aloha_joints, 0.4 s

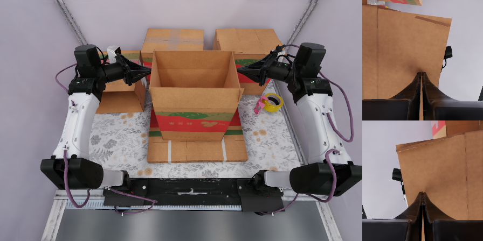R joints -6 77 84 -27 -57 73, 339 -171 418, 57 80 -20, -13 -15 -98, 0. L joints 2 80 86 -26 58 -74, 342 159 417, 53 -83 -19, 13 -14 98, 0. Camera -113 29 855, 49 2 -87, 0 -100 -2
[0.031, 1.400, 1.499, -0.459, 1.011, -1.287, 0.00, -0.100, 1.350, 1.461, -0.474, -0.989, 1.277, 0.00]

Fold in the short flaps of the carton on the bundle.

[-0.161, 1.524, 1.692, -0.747, 0.817, -1.147, 0.00, 0.092, 1.453, 1.638, -0.757, -0.801, 1.143, 0.00]
